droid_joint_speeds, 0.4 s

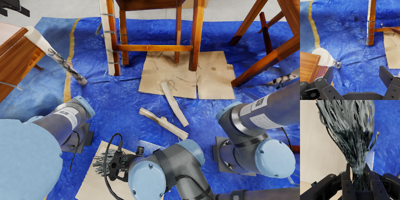R joints 30 -93 -133 -32 83 31, -78 41 225, 0 25 -97, 100 -5 -1, 28. L joints -45 -55 -110 -85 69 41, 378 484 567, 48 -3 -88, -3 -100 2, 88. Camera -12 -47 812, 37 9 -92, 11 -99 -5

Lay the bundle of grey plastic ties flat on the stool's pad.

[0.21, -0.38, 0.27, 0.05, -0.12, 0.44, 1.00, 0.00, 0.00, 0.00, 0.00, 0.00, 0.00, 0.00]
